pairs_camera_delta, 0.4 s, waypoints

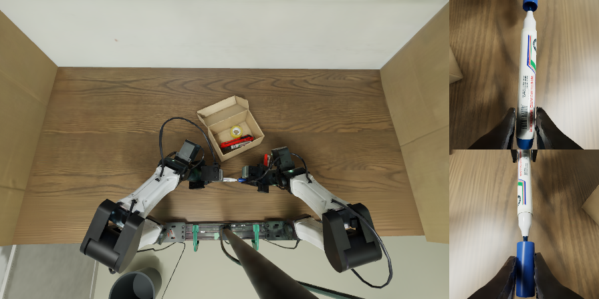R 78 121 851, -78 18 60, 3 -94 33, 15. L -54 115 846, 54 28 79, -1 94 -33, 15. Camera 903, 3 -32 -95

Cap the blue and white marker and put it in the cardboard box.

R: position x=-2 y=+1 z=+1 rotation rx=-0.6 ry=+0.0 rz=-0.5 grip=-15 | L: position x=-2 y=+2 z=+1 rotation rx=+0.1 ry=-0.6 rz=-0.3 grip=-15
